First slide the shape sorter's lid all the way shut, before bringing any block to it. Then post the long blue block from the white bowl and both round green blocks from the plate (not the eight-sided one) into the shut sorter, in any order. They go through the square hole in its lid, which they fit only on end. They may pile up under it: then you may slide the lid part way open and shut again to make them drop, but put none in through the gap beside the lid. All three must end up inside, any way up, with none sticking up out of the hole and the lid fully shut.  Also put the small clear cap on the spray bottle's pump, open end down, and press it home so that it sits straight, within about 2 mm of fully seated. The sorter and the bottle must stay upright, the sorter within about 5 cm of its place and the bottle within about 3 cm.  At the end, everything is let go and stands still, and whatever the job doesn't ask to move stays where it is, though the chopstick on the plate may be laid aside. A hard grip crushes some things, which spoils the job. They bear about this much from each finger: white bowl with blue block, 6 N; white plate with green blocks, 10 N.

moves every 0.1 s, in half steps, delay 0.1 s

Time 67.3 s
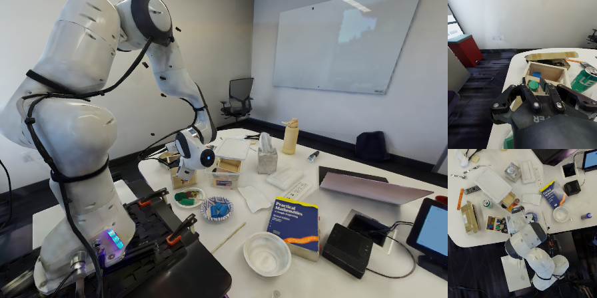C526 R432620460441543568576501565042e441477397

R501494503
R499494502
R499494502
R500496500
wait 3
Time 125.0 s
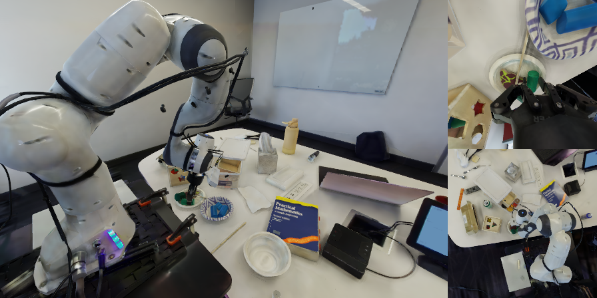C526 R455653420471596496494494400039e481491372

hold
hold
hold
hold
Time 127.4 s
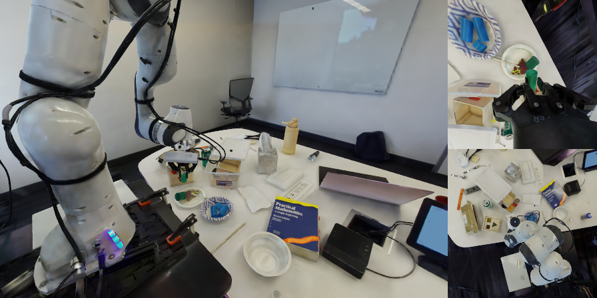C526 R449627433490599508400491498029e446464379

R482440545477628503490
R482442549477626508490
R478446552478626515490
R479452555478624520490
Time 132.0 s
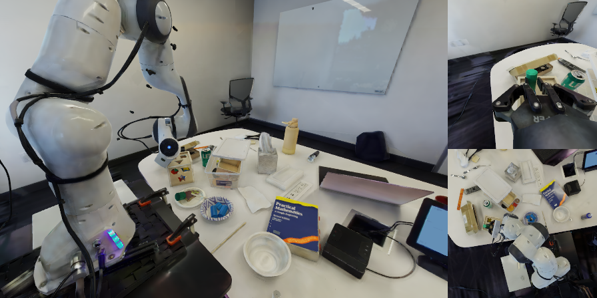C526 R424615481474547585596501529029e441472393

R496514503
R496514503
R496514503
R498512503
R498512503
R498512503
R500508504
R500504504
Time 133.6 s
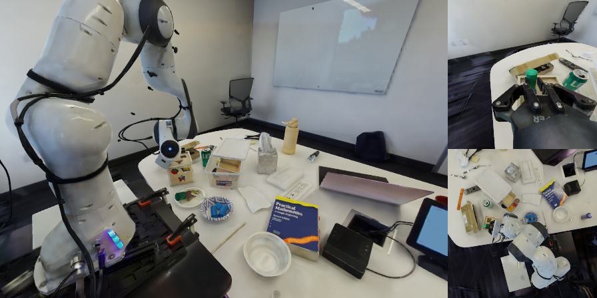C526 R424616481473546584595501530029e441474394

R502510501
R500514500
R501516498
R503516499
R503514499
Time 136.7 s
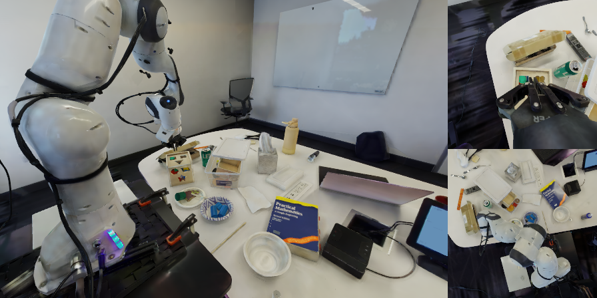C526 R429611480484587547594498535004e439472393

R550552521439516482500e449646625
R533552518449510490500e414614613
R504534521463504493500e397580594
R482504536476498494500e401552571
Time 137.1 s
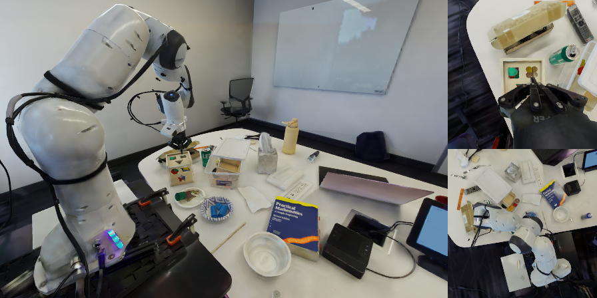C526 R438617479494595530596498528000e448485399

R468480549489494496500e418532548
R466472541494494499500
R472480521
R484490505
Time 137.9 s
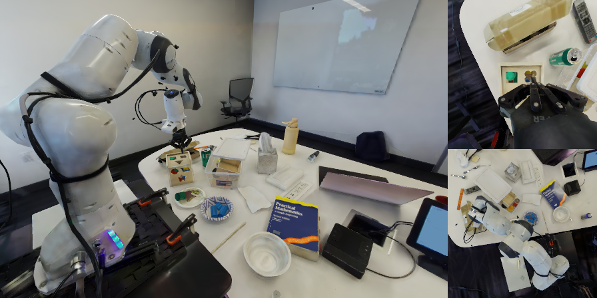C526 R438618483497598521595497530000e436491408

R483494497
R485496494
R489498491
R492498489497504505500
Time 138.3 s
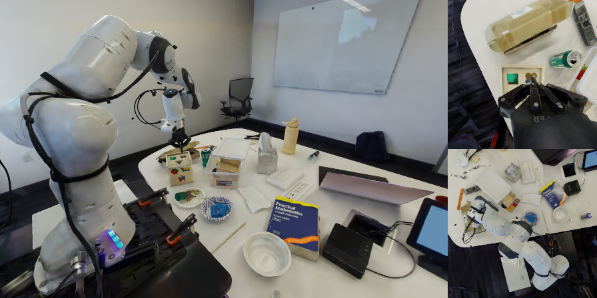C526 R437617484497598521595496531000e435492409

R494498490497504505500
R494498490497504505500
R491498491497504505500
R490498492497504505500
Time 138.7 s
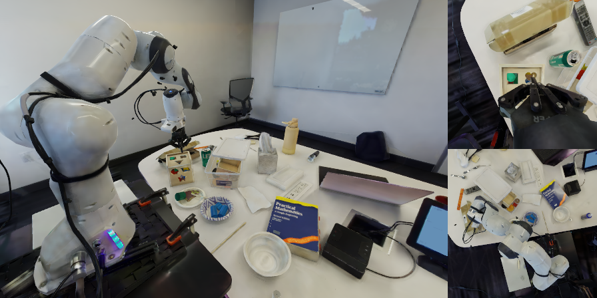C526 R437617484497598521595496531000e435492409

R488498493498504503500
R488498493
R487498495
R487498495
R487498495
R490500494
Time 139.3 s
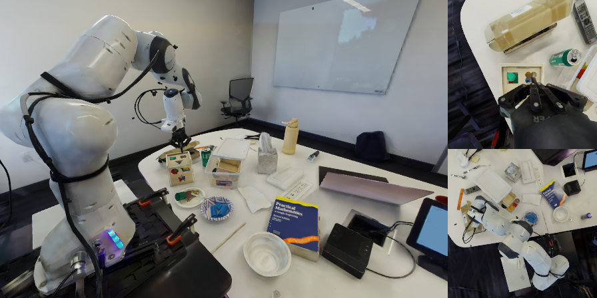C526 R437617484497598521595497530000e436492408

R491500495
R493500496
R494498499
R495498502
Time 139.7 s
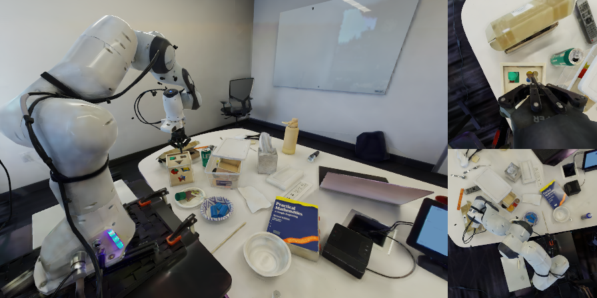C526 R436618483496598520595497530000e436492408

R496496503
R496496503
R494508503503502506500
R493520505508504511500
R494532506509504512500
R499540511513504510500
R502538522515502506500
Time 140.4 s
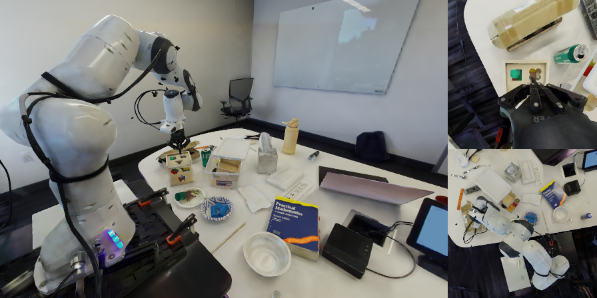C526 R435619480494598518596501529000e438492408

R498532529516500504500e533518498
R495522534514500503500e528516499
R511518538515494497500
R544518540517486486500
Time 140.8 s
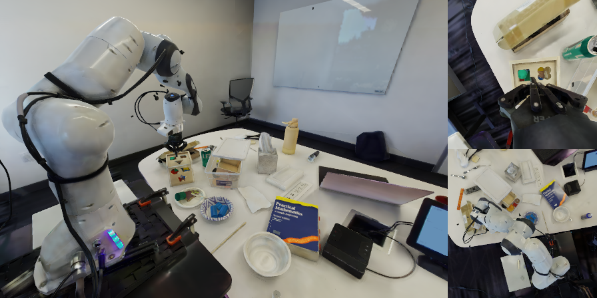C526 R429621478486597518597510521000e441493407

R561518539517482482500
R565520539516480479500
R566518534516478479500
R561516527512478479500
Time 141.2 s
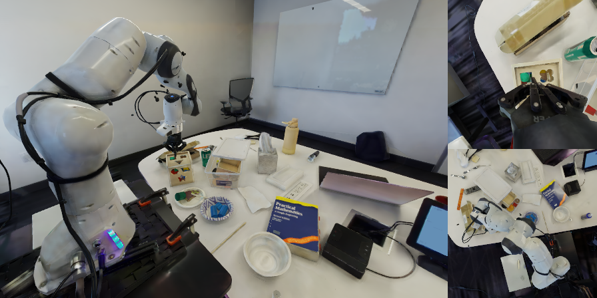C526 R428622480485597521598511519000e442493407

R553510520509478480500
R545506514505480482500
R540502511504482484500
R535500508502486488500
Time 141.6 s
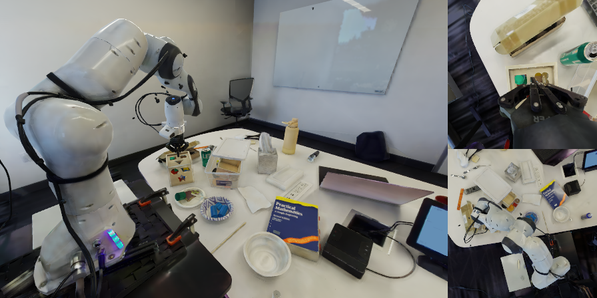C526 R431623482488596524597507523000e443494407

R529500505501490489500
R521502503499494493500
R513502498498496495500
R506502497
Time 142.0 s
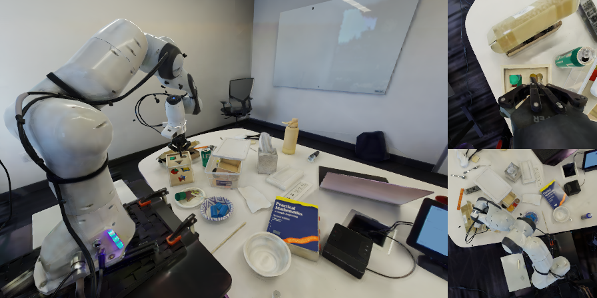C526 R435623484491596525596502528000e443494407

R503502495
R502502497
R500500496
hold
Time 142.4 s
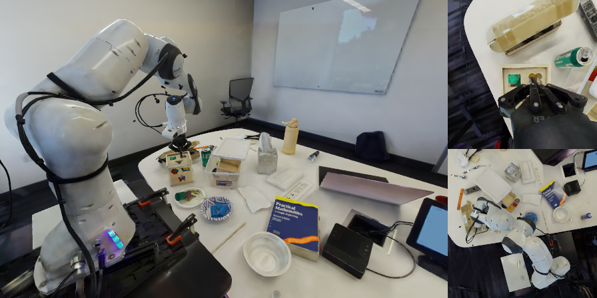C526 R435624484491596525596502529000e443494407

hold
hold
hold
hold
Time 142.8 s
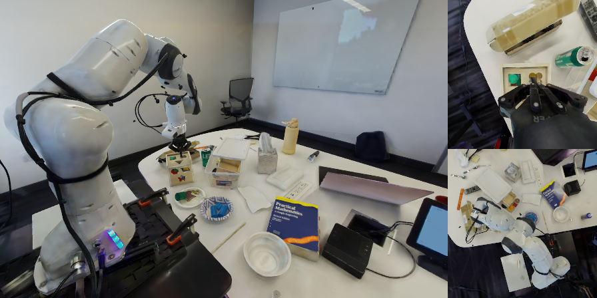C526 R435624483491597524596501529000e442494408

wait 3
R511500504
R520500509
R518500508
R513502505
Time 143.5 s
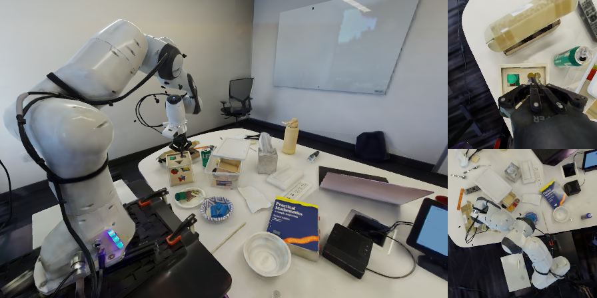C526 R436623484492597524596501528000e442494408

R508504502
R503504499
R503504499
hold
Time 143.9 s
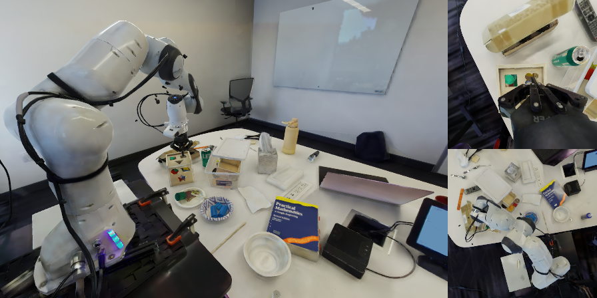C526 R438623484493597524596501527000e443495408

hold
hold
hold
R495498502
R495498502
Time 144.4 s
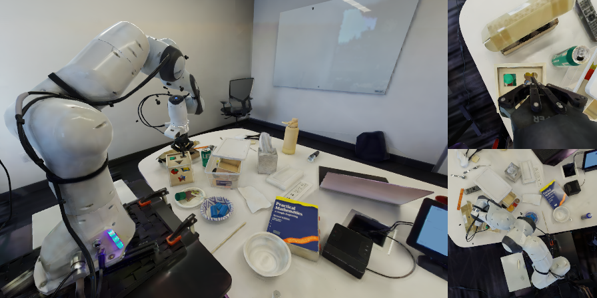C526 R438624484492597524596501528000e444495408

R495498502
hold
hold
hold
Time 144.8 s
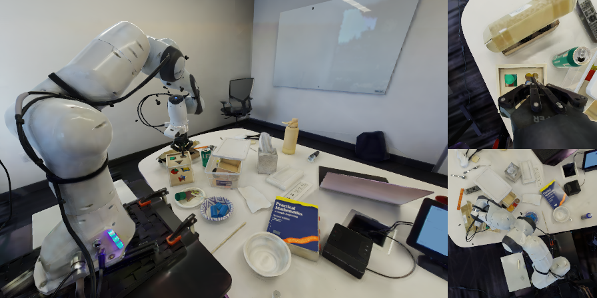C526 R438623484491597524596501529000e444496408

hold
R500508500
R502516501
R502520501
R501526503
R500528504e511522504
R501524507e512518502
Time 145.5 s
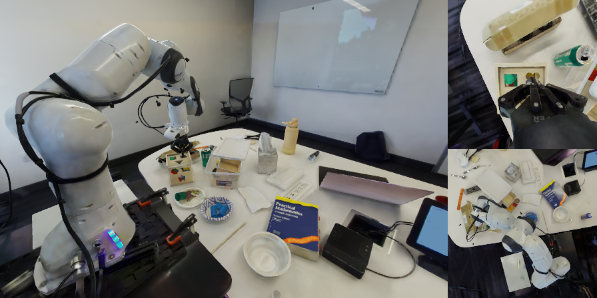C526 R438626484491597523596502529000e444497408

R496516507
R495508504
R500502504501506503500
R501498503502506501500
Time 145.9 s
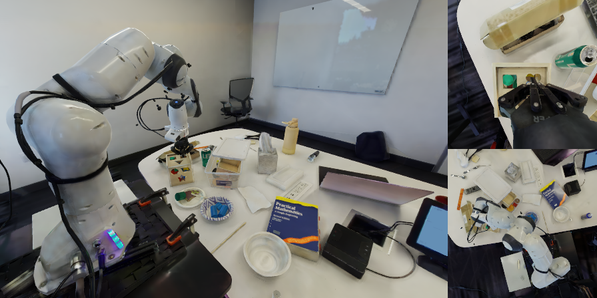C526 R437629484492597523595501531000e445499409

R503498495
R503500486
R503500479
R505498471
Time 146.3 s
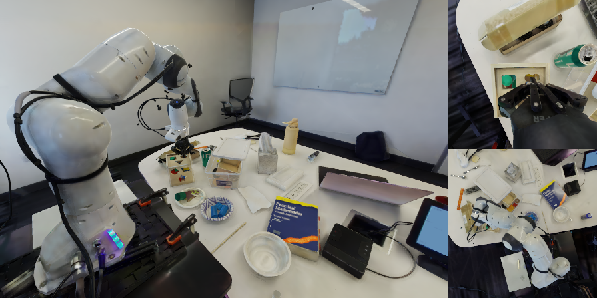C526 R438629484492597524596501529000e446500408

R504496472
R505494471
R506490469
R508490465
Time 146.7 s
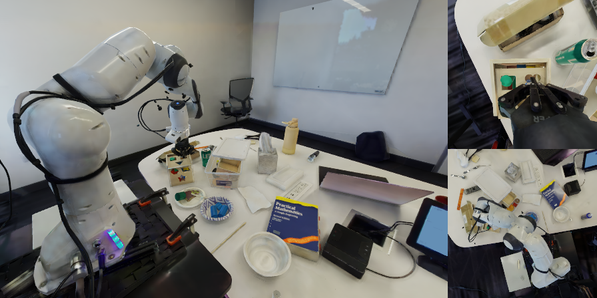C526 R439630482491597523596502528000e447499408

R509488464
R507488467
R507488467
R508488465
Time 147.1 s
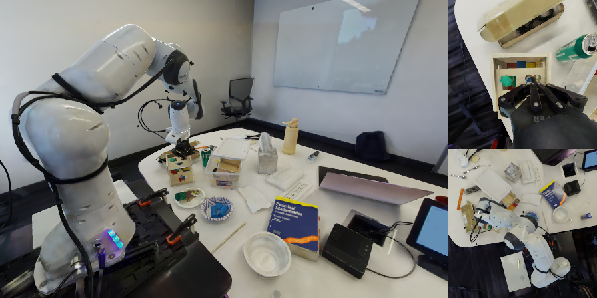C526 R440630479491597523596502528000e448497406

R509488464e506458476
R510488462e506458476
R506488469
R504488477
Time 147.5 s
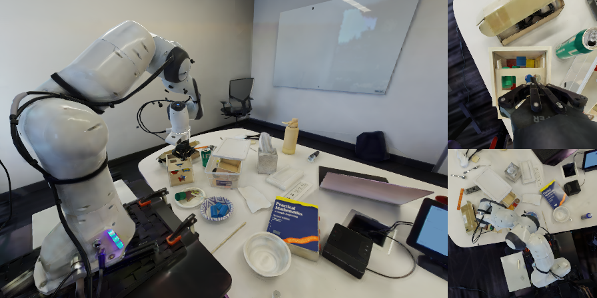C526 R441630475491597523596502528000e449495405

R501488482
R501488487
R500488488
R500488488
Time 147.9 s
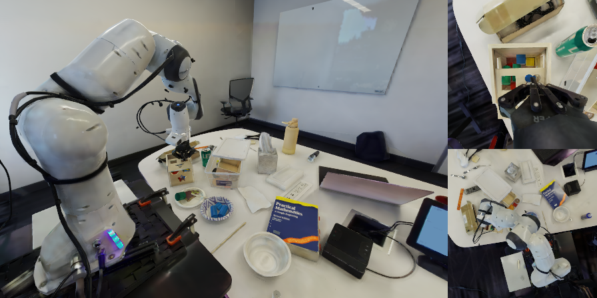C526 R441630474491597523596502528000e450494404

R500488488
R499492490
R499496493
R500500496
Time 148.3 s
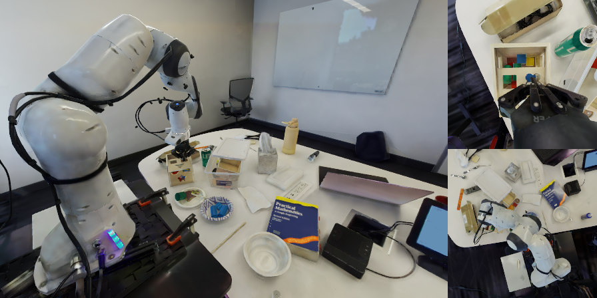C526 R441628473491597525596501528000e449491403

R501504498
R502506501
R502506501
R502506501
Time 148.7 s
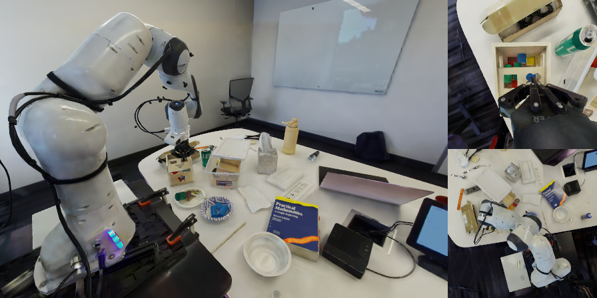C526 R441628473492597525596501528000e449490402

R501506503
R498504503
R498504503
R498504503
R498504503
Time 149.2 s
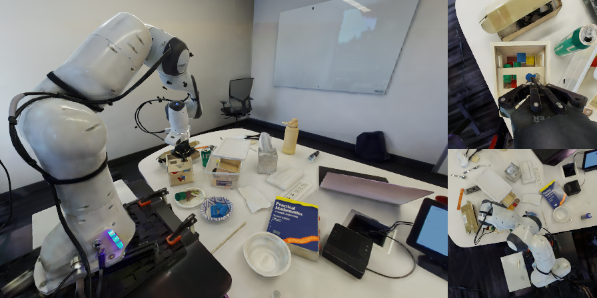C526 R441628472492597525596501528000e449490402

R498504503
R500502504
R500502504
R500502504
hold
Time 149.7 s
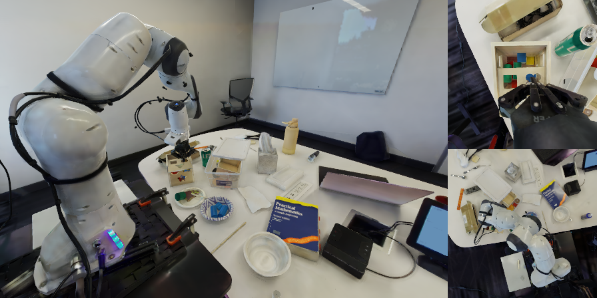C526 R441628473492597525596501528000e449490403

hold
hold
hold
hold
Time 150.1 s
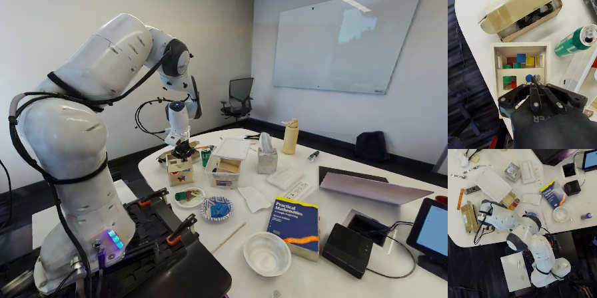C526 R441628473492597525596501528000e449491403

hold
R494498515
R489498533
R484500549
R479500559
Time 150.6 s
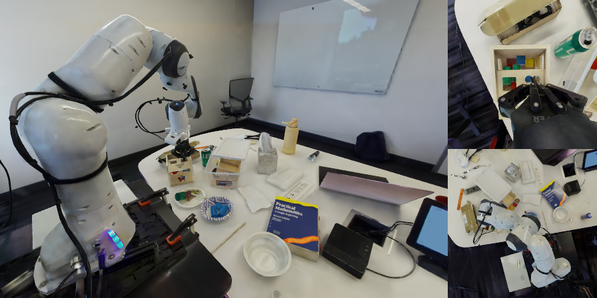C526 R441628475492597525596501528000e448492404

R478502564
R480504564
R487504548
R492504530
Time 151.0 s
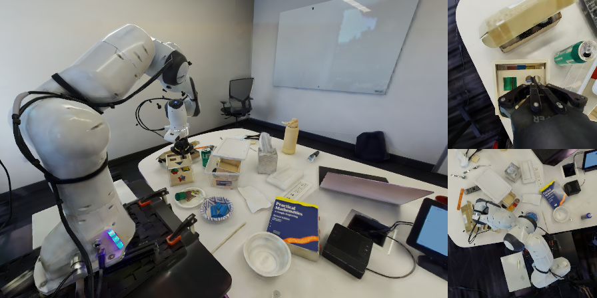C526 R438628483492597524596501528000e446497407

R496504516
R500502509
R500500504
R500498504
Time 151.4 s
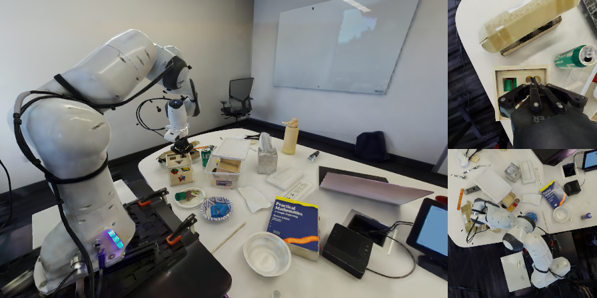C526 R437629485492597524596501527000e446500409

hold
hold
hold
hold
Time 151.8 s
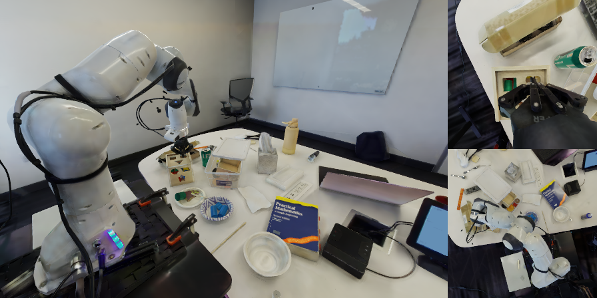C526 R437629486492597524596501528000e446501409

hold
hold
hold
hold
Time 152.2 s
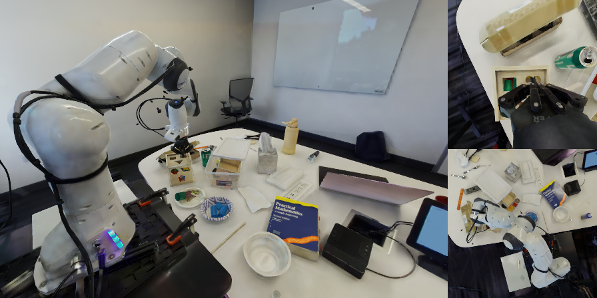C526 R437629486492597524596501528000e446501409

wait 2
R501488498
R503478495500498500500
R503462490
R505448487
R507434483
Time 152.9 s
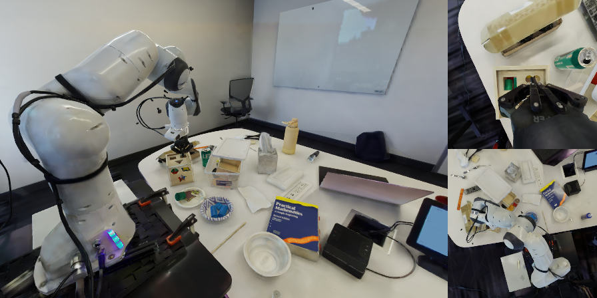C526 R437627486491597524596502529000e447500408

R506426476
R505418450
R506412428
R510396400
